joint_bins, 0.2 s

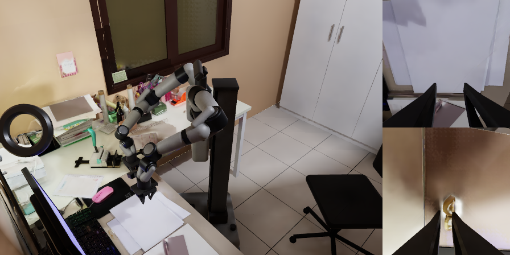R joints -55 -6 -72 -65 -69 -68 -52, 404 131 12, 0 1 -100, -72 70 0, 14. L joints -74 101 -86 -115 21 36 -53, 294 447 140, 0 0 -100, -77 -64 0, 35. Torso joints 548. Base. Camera 125 1309 1111, -3 -82 -56, -100 4 0

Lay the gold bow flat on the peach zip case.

128 128 128 128 128 129 128 27 128 128 128 128 128 128 128 102 128 128 128 128
